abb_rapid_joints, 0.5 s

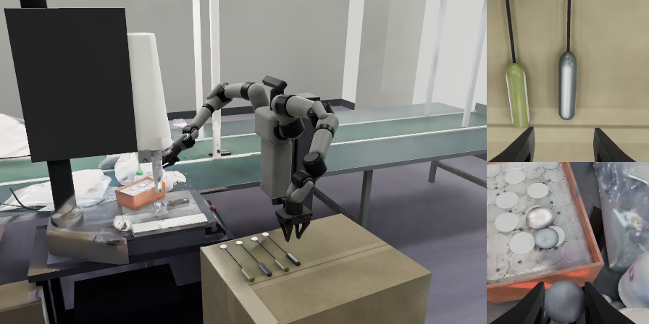R joints -66 69 -85 -107 79 0 10, 536 -218 152, 78 30 -56, 36 -93 0, 25. L joints -67 95 -78 -61 2 -41 -62, 261 627 174, 0 0 -100, -100 -8 0, 37. Torso joints 547. Base. Camera 839 1691 867, -34 -88 -34, -93 36 0
T_ROB_R: MoveAbsJ [-66.0,69.2,-84.8,-107.2,79.3,-0.1,10.0], vmax, fine, tool0;
T_ROB_R: g_MoveTo 24.6;
T_ROB_L: MoveAbsJ [-66.9,94.5,-78.2,-60.7,1.8,-40.7,-61.6], vmax, fine, tool0;
T_ROB_L: g_MoveTo 37.3;
Set_torso [546.6];
Set_base [0.0,0.0,0.0];

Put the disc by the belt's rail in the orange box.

T_ROB_R: MoveAbsJ [-65.1,58.6,-79.3,-98.6,79.9,5.0,8.2], vmax, fine, tool0;
T_ROB_R: g_MoveTo 20.4;
T_ROB_L: g_MoveTo 38.6;
